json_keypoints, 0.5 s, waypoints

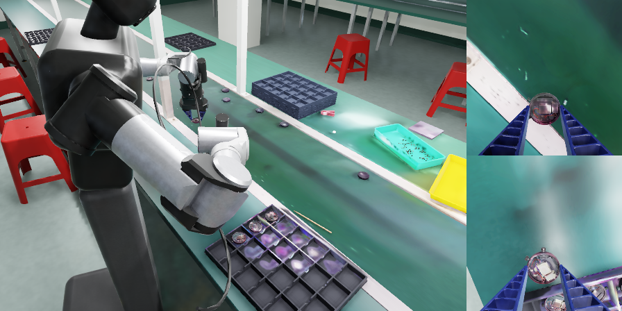R 255 -123 60, -3 20 -98, 99 12 0, 41. L 300 452 55, 12 29 -95, 92 -38 0, 41. Camera 82 -803 788, 24 76 -60, 95 -30 0
{"right": {"points": [258.3, -147.1, 177.7, 224.8, -127.0, 60.2, 285.7, -119.5, 60.1]}, "left": {"points": [285.9, 417.3, 168.6, 328.5, 439.9, 54.5, 271.7, 463.3, 54.5]}}

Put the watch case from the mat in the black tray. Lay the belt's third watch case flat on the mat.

{"right": {"points": [237.8, -212.2, 180.1, 213.6, -188.1, 62.5, 262.6, -187.6, 62.8]}, "left": {"points": [213.9, 385.1, 171.1, 250.8, 410.5, 57.2, 205.3, 428.8, 57.1]}}
